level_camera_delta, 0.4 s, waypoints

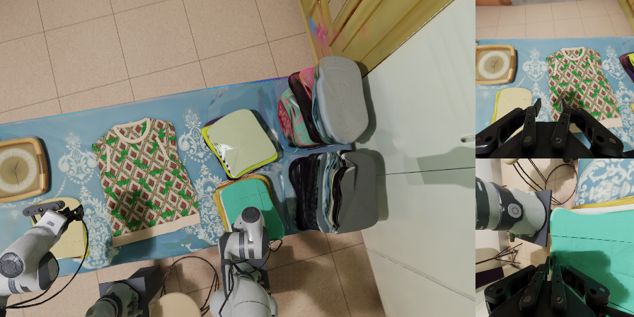R 98 1306 -259, 13 89 -44, -26 46 85, 9. L -645 1097 -90, -6 92 38, 99 0 16, 49. Camera 1437, 0 100 10, 100 0 0

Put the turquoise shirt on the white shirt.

R504516489498501500491 L500500500500500500501
